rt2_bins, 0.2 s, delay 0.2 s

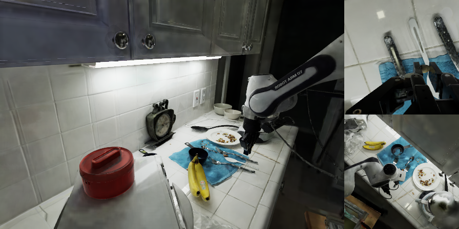R 407 -288 67, 0 -2 -100, 41 91 -2, 13. Camera 395 525 506, 41 -85 -34, -90 -44 2

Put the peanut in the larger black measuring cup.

0 149 137 131 128 128 109 218
